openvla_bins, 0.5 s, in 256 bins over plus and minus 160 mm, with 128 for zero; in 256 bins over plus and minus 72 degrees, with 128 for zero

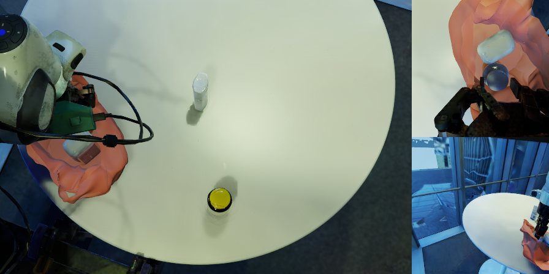R -278 -50 974, 0 26 96, -98 19 -5, 53. Camera 1025, 0 -27 -96

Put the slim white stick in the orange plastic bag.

168 110 89 127 131 139 255
